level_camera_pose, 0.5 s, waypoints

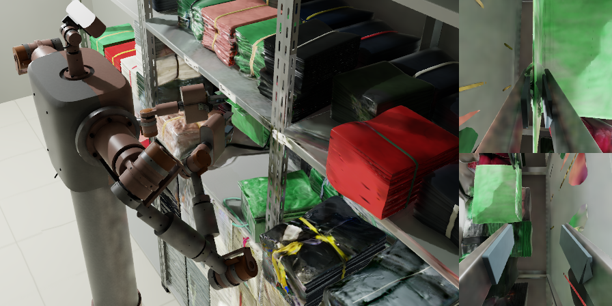R -2 996 1578, 42 0 91, 0 -100 0, 46. L -15 1046 1816, 97 -7 23, 7 100 -1, 9. Camera 1378, 0 58 82, 100 0 0
R499749645542500591500400500046 L496761704597493523507600499009

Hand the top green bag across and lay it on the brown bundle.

R499749645542501591500400501045 L481764755597493525507600501000
